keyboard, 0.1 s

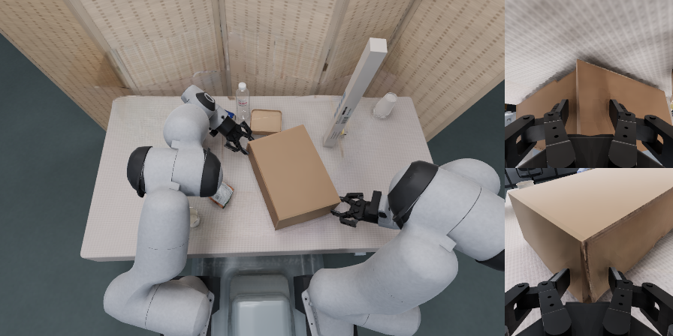R 316 997 273, -83 46 32, 40 9 91, 48. L -20 989 527, 72 54 -44, 54 -2 84, 48. Camera 1062, -1 92 40, 100 1 0

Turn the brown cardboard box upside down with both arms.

R> x1 L> x1
